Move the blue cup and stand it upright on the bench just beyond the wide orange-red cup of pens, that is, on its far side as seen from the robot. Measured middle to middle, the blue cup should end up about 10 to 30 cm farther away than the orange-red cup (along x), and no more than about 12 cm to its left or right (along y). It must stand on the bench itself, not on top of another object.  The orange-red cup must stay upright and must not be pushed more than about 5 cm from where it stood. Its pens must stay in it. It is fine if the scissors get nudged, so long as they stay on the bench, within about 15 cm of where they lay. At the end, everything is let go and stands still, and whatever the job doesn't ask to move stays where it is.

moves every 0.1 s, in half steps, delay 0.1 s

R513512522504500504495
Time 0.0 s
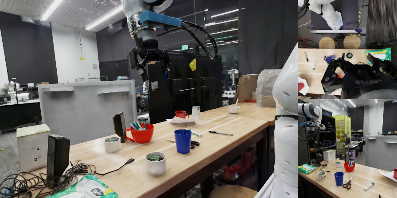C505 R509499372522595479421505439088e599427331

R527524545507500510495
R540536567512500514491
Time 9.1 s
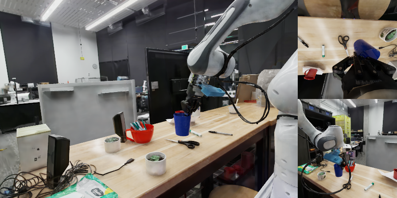C505 R543544431473595518423490437005e611429329

R451396560
R439410575
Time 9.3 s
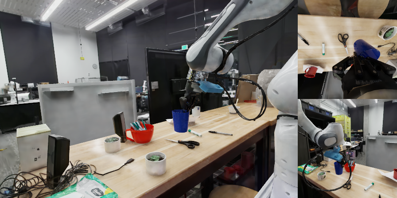C505 R541538433473594518423490437005e611429328

R433436582
R428466585
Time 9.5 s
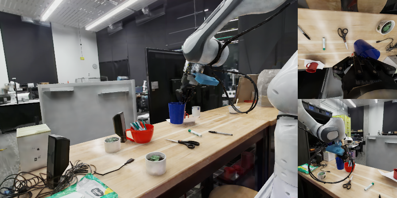C505 R538530438472594520423490437005e611429329

R422492585494500496495
R414506589494500496495
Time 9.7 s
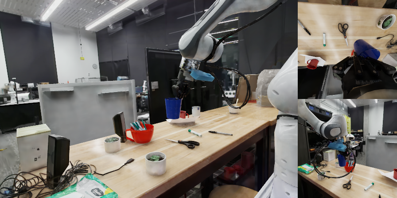C505 R534526443472594521423491437005e608428332

R409512592492500497495
R427514569493500499495
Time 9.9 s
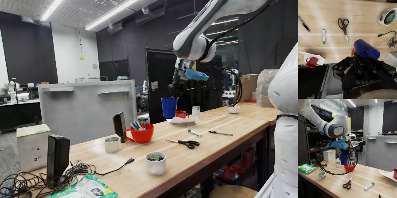C505 R530525448474594520423492437005e603427338

R425514570493500499495
R424510571494500501495
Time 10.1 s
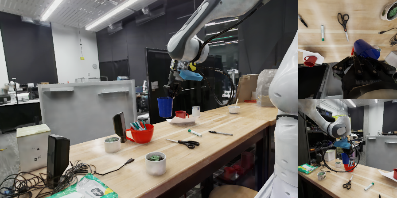C505 R526526453475595520423493437005e599426343

R414506578494500501495
R428508562495500503495
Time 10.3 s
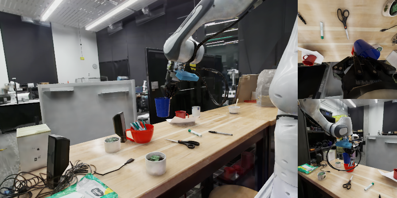C505 R522526457475595520423493437005e595426348

R425510566495500503495
R421512570495500503495
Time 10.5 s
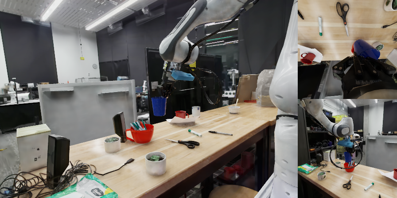C505 R518526461475595520423493437005e591427352

R414512578494500501495
R426512563494498501495
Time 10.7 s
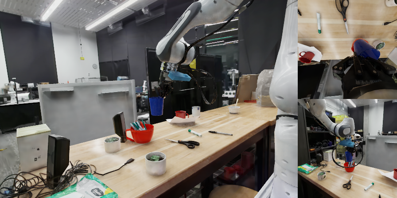C505 R515526465475595520423493437005e588427355

R424514567494500501495
R421514570
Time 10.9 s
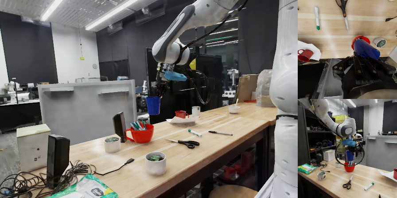C505 R511526469476595519423493437005e584429359

R412512579
R426514563
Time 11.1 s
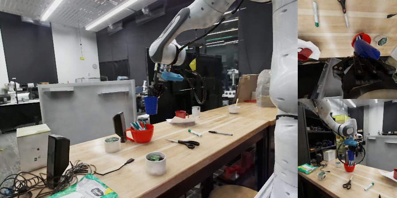C505 R507525473476595519423493437005e581430363

R424516567
R419518571
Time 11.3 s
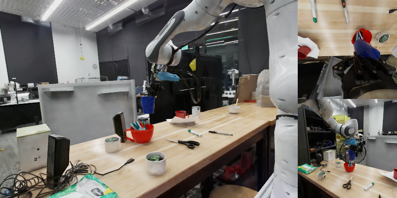C505 R504525478476595519423493437005e577432367

R412514579
R426516563
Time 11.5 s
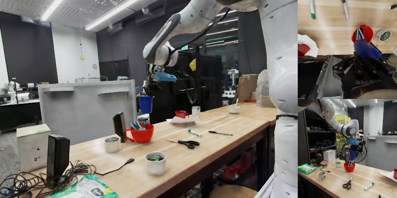C505 R500525482476595519422493437005e574434370

R424520567
R419522571
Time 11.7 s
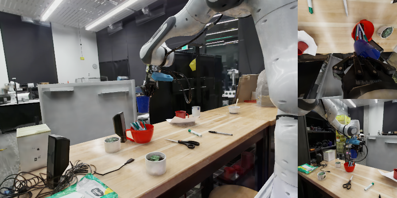C505 R496525486476595519422493437005e571436374

R412520579
R424520564
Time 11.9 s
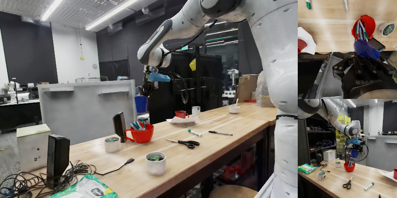C505 R492525490476595519422493437005e568439378

R424534567495498503495
R423544569495498503495
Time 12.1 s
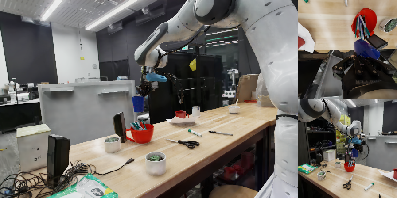C505 R488526494477595519422493437005e565443381

R417550576495498503495
R418570574
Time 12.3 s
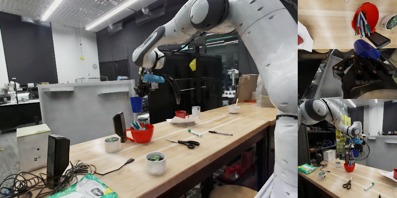C505 R485527498477596518422493437005e562447385

R422588568
R425598561
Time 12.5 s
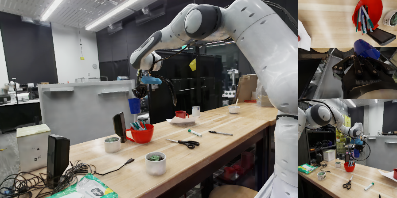C505 R481530503477596518422493437005e559452390

R438608546
R450612534496498504495
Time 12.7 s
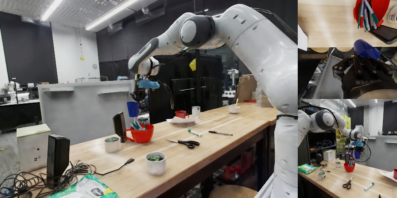C505 R478537506478596518422494437005e556458394

R456610524498498505495
R462584519499498507495
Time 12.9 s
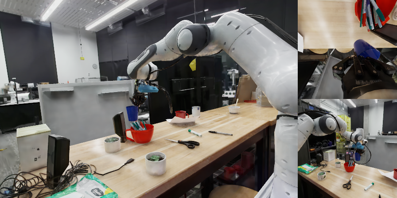C505 R477544508479596516422493438005e554463397

R463574516501498506495
R466564512502498508495
